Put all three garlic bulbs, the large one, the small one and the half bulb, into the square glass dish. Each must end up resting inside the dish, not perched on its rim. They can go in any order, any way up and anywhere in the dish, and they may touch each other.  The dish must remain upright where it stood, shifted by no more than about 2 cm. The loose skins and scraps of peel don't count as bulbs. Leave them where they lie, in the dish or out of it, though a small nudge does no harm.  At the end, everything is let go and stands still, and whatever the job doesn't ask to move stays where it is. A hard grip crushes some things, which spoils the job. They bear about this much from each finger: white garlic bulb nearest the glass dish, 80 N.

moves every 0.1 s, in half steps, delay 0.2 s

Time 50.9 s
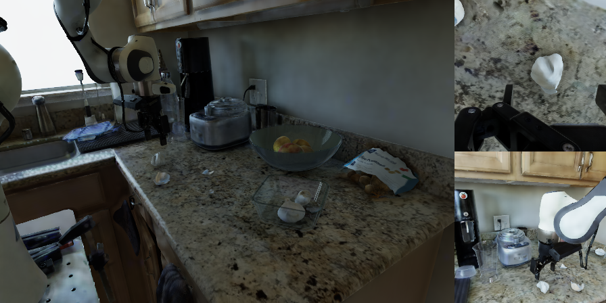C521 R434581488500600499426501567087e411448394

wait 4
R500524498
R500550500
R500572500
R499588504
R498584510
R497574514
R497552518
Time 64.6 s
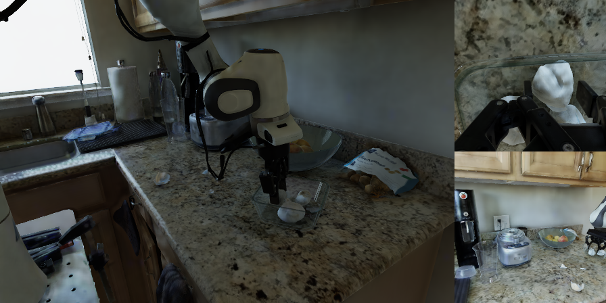C521 R527591408511599505547491588052e442446379

R474378487499500506535
R474386485499500506532
R474394485497500506524
R478430486497500506515
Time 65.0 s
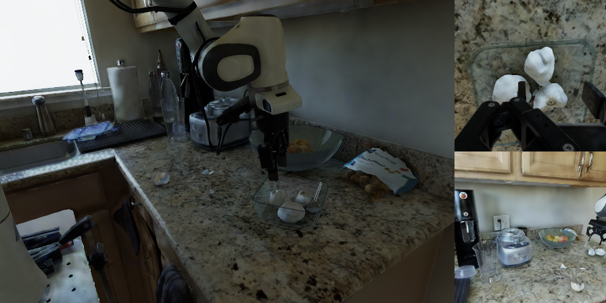C521 R527574409511599505547490588068e435437372

R484460489497500504507
R490486488
R494500489493500503500
R498502489493500503500
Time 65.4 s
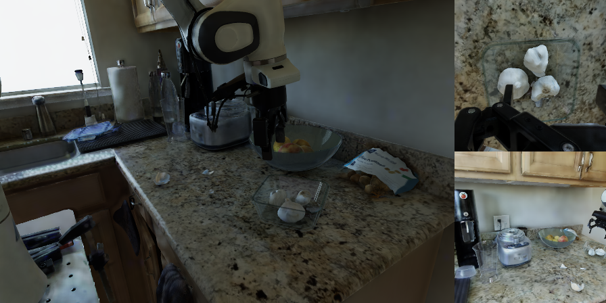C521 R524563408510599507547489587087e430432364

R502500492493500503500
R503500494
R505498497
R506498499
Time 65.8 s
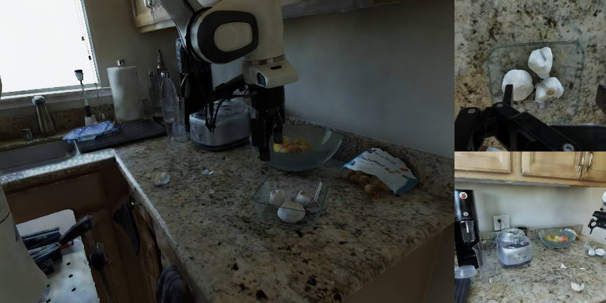C521 R523563407509599506547491588087e430431363

R508496502
R506498503
R506500503
R504502501
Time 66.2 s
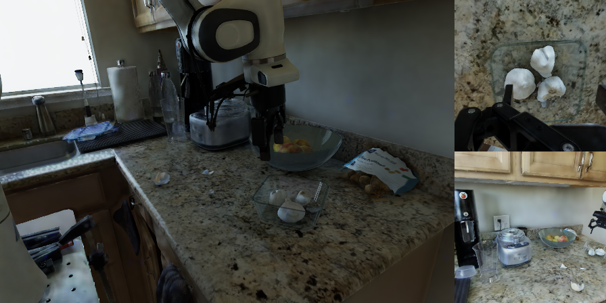C521 R523563407508600505547492588087e430431363

R502504500
R502504500
R502504500
R502504500
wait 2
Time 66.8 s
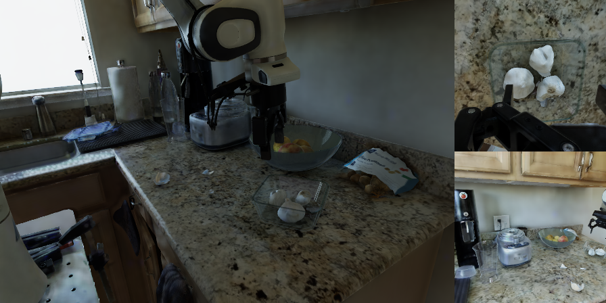C521 R524563407508600505547492588087e430431363

hold
hold
hold
hold
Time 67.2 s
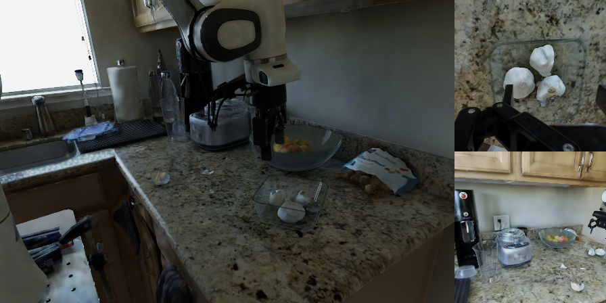C521 R524563407508600504547492588087e430432364

hold
hold
hold
hold
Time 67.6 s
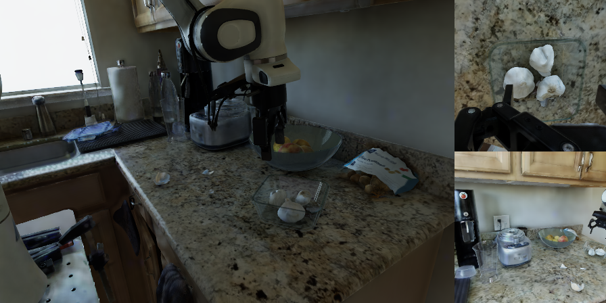C521 R524563407508600504547492588087e430432364

hold
hold
hold
hold
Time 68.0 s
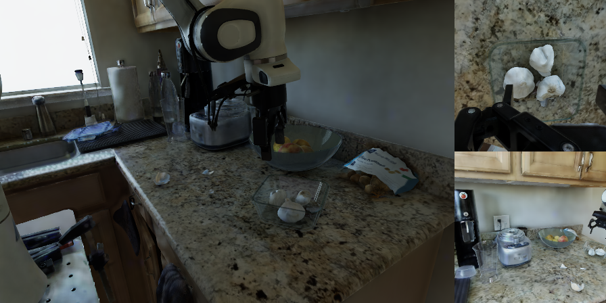C521 R524563407508600504547492588087e430432364

hold
